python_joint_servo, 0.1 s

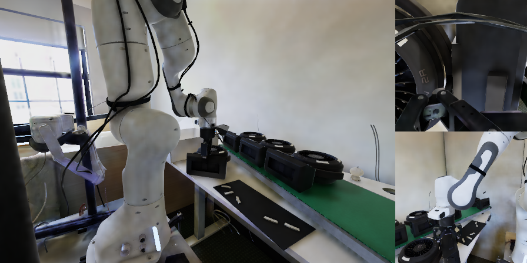R joints 16 -9 16 -155 5 147 -106, 347 209 84, 0 0 -100, -71 -71 0, 78. Camera -75 -438 381, 48 85 -20, 87 -49 1
arm.servo_j([0.281, -0.154, 0.272, -2.702, 0.089, 2.561, -1.859])
arm.gripper.move(0.078)

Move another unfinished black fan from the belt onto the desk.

arm.servo_j([0.284, -0.165, 0.272, -2.693, 0.091, 2.541, -1.858])
arm.gripper.move(0.089)
